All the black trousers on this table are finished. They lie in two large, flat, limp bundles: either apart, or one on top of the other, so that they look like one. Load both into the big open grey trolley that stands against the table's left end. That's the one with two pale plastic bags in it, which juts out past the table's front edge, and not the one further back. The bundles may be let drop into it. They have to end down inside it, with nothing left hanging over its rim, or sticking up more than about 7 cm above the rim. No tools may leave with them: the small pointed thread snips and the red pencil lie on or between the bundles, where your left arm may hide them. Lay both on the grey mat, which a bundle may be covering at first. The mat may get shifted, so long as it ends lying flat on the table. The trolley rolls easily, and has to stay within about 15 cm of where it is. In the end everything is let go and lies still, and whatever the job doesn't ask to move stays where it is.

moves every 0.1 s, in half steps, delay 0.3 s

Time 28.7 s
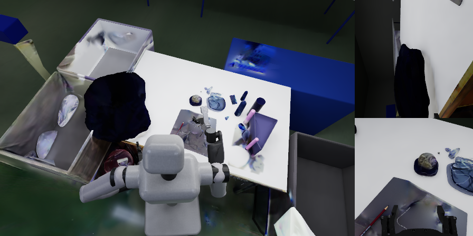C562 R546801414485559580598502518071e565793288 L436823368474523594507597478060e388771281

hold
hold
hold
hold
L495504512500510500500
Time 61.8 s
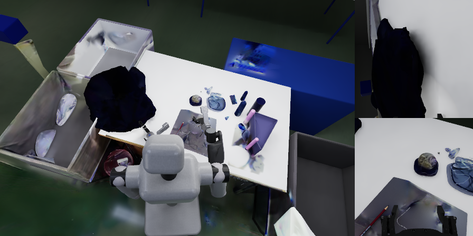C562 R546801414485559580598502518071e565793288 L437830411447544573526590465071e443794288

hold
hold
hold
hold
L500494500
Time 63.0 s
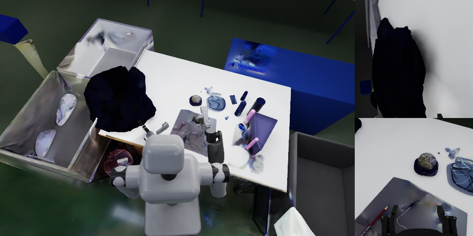C562 R546801414485559580598502518071e565793288 L436829411447544572527590464071e441794288

L500492502
L500492502
L500494502
L500496502
hold
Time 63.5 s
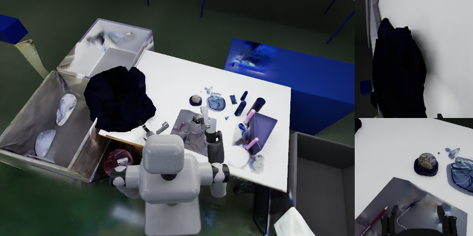C562 R546801414485559580598502518071e565793288 L437828411447544572527590465071e441794288

hold
hold
hold
hold
hold
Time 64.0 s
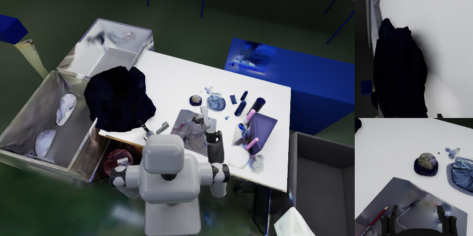C562 R546801414485559580598502518071e565793288 L437828411447544572527590465071e441794288

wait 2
L502496498508500506500
L504490494517500513500
L505500486521500519500
L507504484523500521500
L505510484519500515500
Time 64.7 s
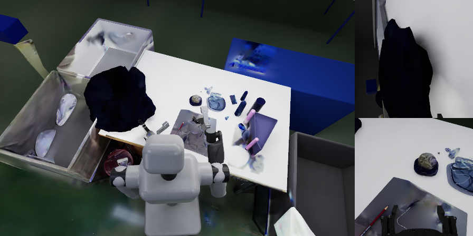C562 R546801414485559580598502518071e565793288 L437825412445537575523593471071e443794288

L505512486515500511500
L503514488506500506500e498500500
L502516492e490502503
L502508498
L500506498
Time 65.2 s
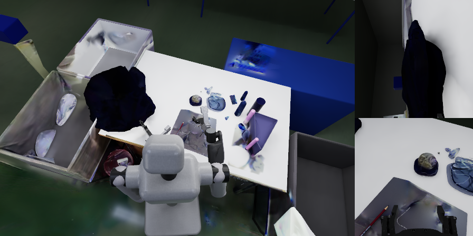C562 R546801414485559580598502518071e565793288 L438822410442514580509599490071e449793284

L500508498
L502508498
L502506498
L500504498
L500504498
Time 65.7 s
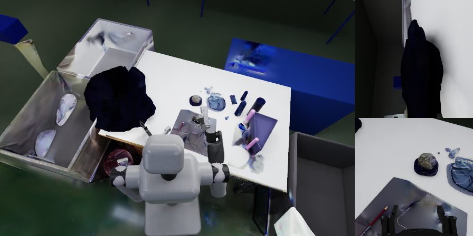C562 R546801414485559580598502518071e565793288 L438823409442513580509599490071e448793284

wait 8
L494498508
L491496515
L489492517
L491490513e477504513
L489488515502502502500e473504516
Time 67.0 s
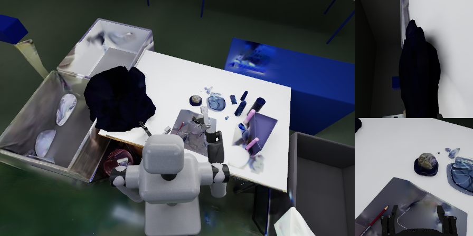C562 R546801414485559580598502518071e565793288 L438824409442515580510599489071e448793285

L487484519
L483486519
L485488519
L489490513
L494492506
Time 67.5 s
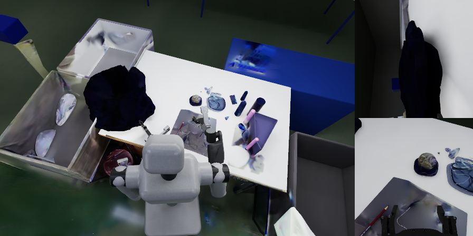C562 R546801414485559580598502518071e565793288 L436824412443515581509599488071e444794287

L496496504
L496496504
L498496502
L498494502
L498494502
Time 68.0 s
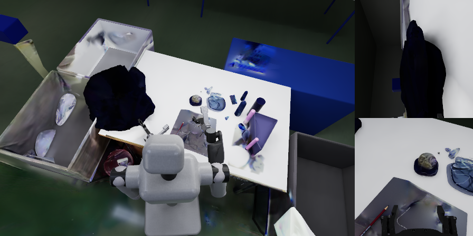C562 R546801414485559580598502518071e565793288 L435823413443515581509599488071e443794288

L498496502
L498496502
hold
hold
hold
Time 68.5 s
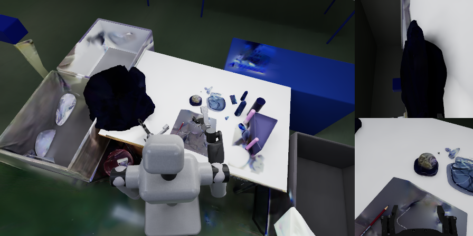C562 R546801414485559580598502518071e565793288 L435823414443514581509599489071e443794288

hold
L496500504502500502500
L495498510504498504500
L495500510504498504500
L497498512506498504500
L497500512506500504500
L499502510e491500515
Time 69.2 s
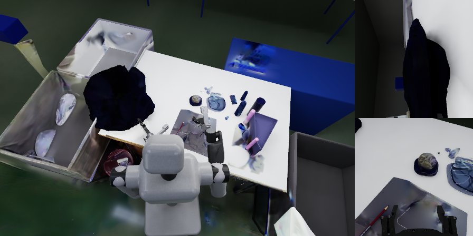C562 R546801414485559580598502518071e565793288 L434822415442511580507599491071e444794289

L502506504e488500509
L506504502
L506504500
L506504500
L506504500
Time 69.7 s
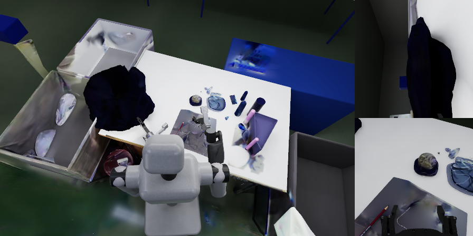C562 R546801414485559580598502518071e565793288 L433821417441507580505600495071e444794292

L504504500
L504504500
L504502500
hold
hold
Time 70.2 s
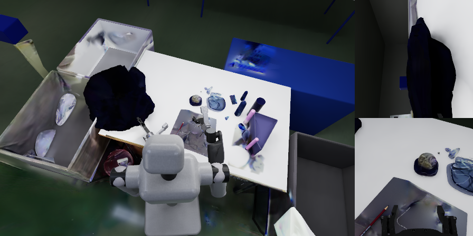C562 R546801414485559580598502518071e565793288 L433821417441507580505600495071e444794292

hold
hold
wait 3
L500502500500500500460
L500502500500500500460
L496496500502498502460
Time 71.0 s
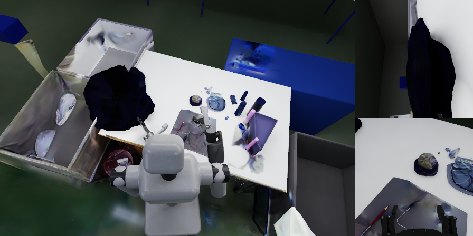C562 R546801414485559580598502518071e565793288 L433821417441507581505600495071e444794292

L496496500502498502460
L496498500500498500472
L496498500500498500483
L496496500500500500483
L496498500500500500483
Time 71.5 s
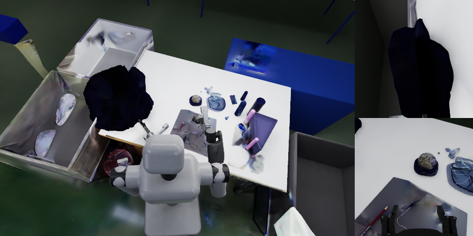C562 R546801414485559580598502518071e565793288 L434822417441507581505600494018e444794292

hold
hold
hold
hold
L492492492
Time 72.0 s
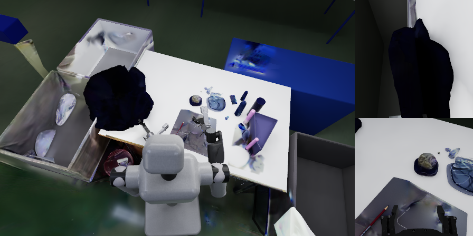C562 R546801414485559580598502518071e565793288 L434822417441508581505600494017e444794292

L487488483500502500490
L483486477500504502490
L485486477500504502490
L487486477500504500490
L489484477500506500490
L495490484
L497492486
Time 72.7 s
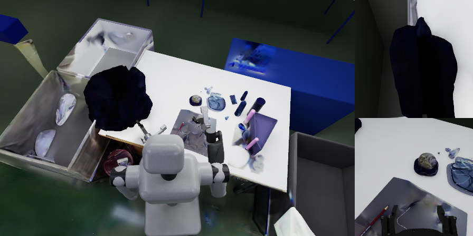C562 R546801414485559580598502518071e565793288 L430819413443508582505600494017e439794287

L499490488502504500490
L497490486
L502494492
L502492492
L499490490500504500490
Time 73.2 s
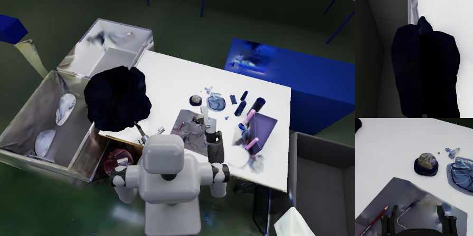C562 R546801414485559580598502518071e565793288 L427817409445508583505600494017e434793282

L497490488
L499490488
L504494494
L504496498e507500490
L506496498e510500491
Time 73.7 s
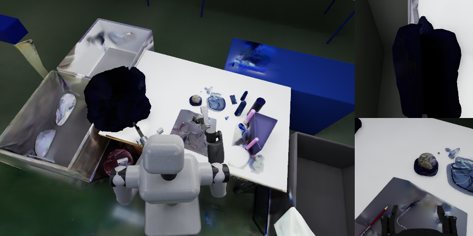C562 R546801414485559580598502518071e565793288 L425816407447508584505600494017e431793279

L506496498
L506496500
L506496500
L506498500
L504498500
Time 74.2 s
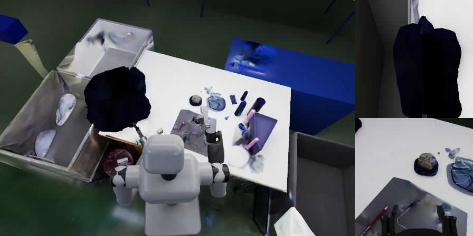C562 R546801414485559580598502518071e565793288 L425815407447508584505600494017e432792278

L504498500
L504498500
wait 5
L480494493500502500490
L459490486
L441490481498500502490
L431488480
L427488480496498502490
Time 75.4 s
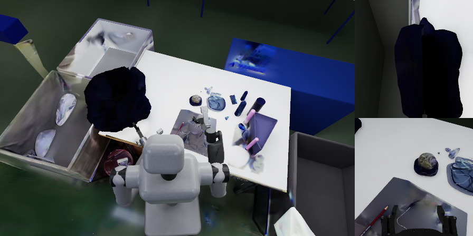C562 R546801414485559580598502518071e565793288 L425814406449508585505600494017e430792277

L427488480
L427486478e472482470
L429486478498496502490e474482469
L449492485
L453492489498498502490
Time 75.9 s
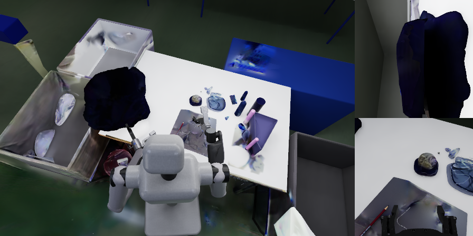C562 R546801414485559580598502518071e565793288 L413811402450509586505600493017e421788270

L455492488
L451490487
L459492490
L465494492498496500490
L468494494
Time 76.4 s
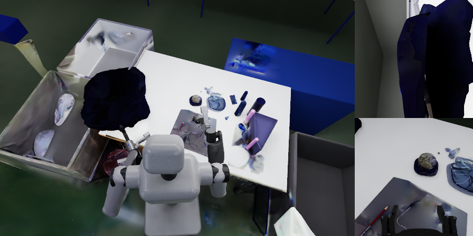C562 R546801414485559580598502518071e565793288 L404809398451510587505600492017e416785265

L468494494
L468494494
L468494494
L467494492
L472494494
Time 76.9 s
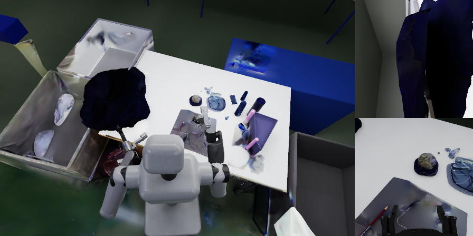C562 R546801414485559580598502518071e565793288 L400808397451511587505599491017e414783263

L478494497
L482496499
L484496499
L484496499
L484496499
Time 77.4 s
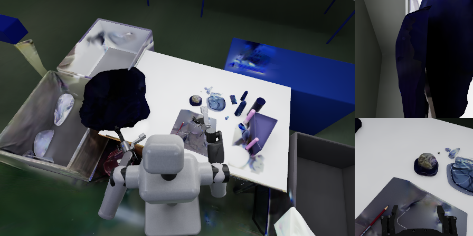C562 R546801414485559580598502518071e565793288 L397808396451511587505599491017e413782262

L486496499
L490498499
L494500500
hold
hold
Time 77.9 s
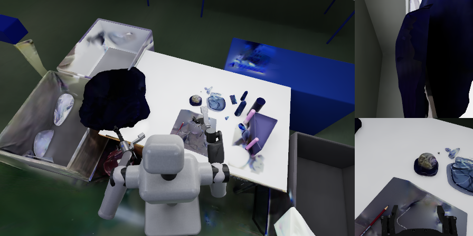C562 R546801414485559580598502518071e565793288 L395808396450510586505599491017e413782262

hold
L494482502496502500490
L490464507492502498490
L488446509494502500490
L492444508494504500490
L492446508494504498490
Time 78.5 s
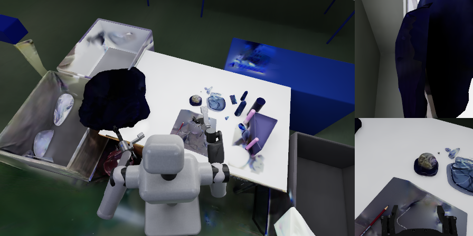C562 R546801414485559580598502518071e565793288 L394806396450513586506599488017e411781263

L492446508494504498490
L492446506494504500490
L492446506494504500490
L492446508494504498490
L492444508496504498490
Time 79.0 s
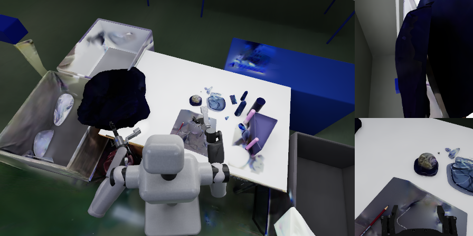C562 R546801414485559580598502518071e565793288 L391795398452521585507598480017e401776264

L495442510496504500490
L495442510496504500490
L495442510496504500490
L495442510496504500490
L500460508
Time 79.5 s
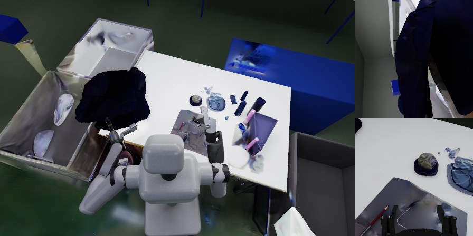C562 R546801414485559580598502518071e565793288 L387784400454528584509596473017e392770267

L504476506
L506490502
L506490502
L506490502
L506492502
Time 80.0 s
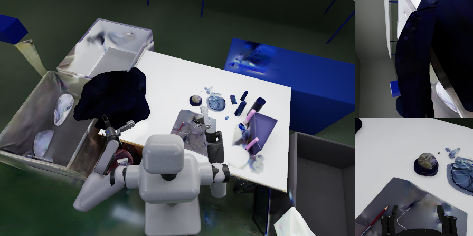C562 R546801414485559580598502518071e565793288 L385777401455532583509595469017e387766270

L506494502
L506496502
L504496502
hold
hold
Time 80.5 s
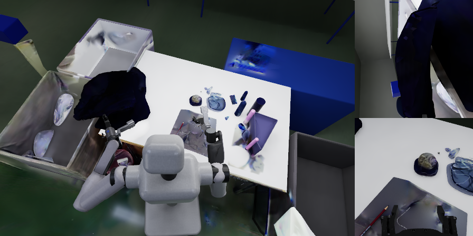C562 R546801414485559580598502518071e565793288 L386776401455531584509595470017e387765270

hold
L480486501496500502490
L458474502492500504490
L438466501490498507490
L428466500490496507490
L424468498488494507490
L422468498488494505490
L424468500488494505490
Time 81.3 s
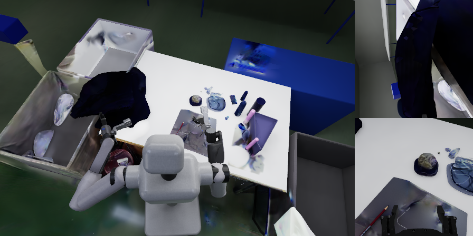C562 R546801414485559580598502518071e565793288 L380771402457534583505593465017e384761270

L422468498490494507490
L426466500490496507490
L426464500488494505490
L428458504488494505490
L432450508488496505490
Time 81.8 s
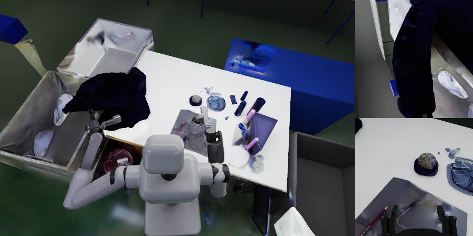C562 R546801414485559580598502518071e565793288 L366762403455539580501590456017e379755272

L439446511488496507490
L443442513488496507490
L449440515488496505490
L451436517490496505490
L459432518490496507490
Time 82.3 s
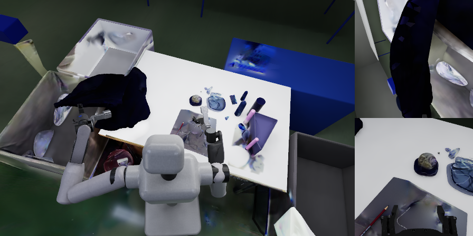C562 R546801414485559580598502518071e565793288 L353752406453546575495584446017e374746278

L463430520490496507490
L467430524490498507490
L469432524488496507490
L471432522488496507490
L473428522488498507490
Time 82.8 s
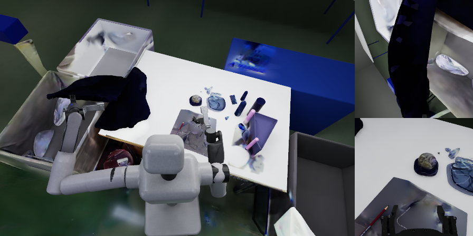C562 R546801414485559580598502518071e565793288 L347738411451551571490578438017e369731287

L471428522490496505490
L469426522490496507490
L471432520490496507490
L473438518492494504490
L478460507496494502490
